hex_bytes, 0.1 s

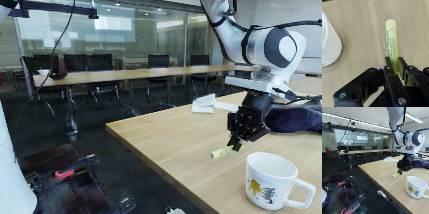R 215 266 492, -46 86 -23, -43 1 90, 17. Camera 322, 0 29 96, 100 -1 0

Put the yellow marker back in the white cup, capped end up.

8597C573F7EB72A832FFF
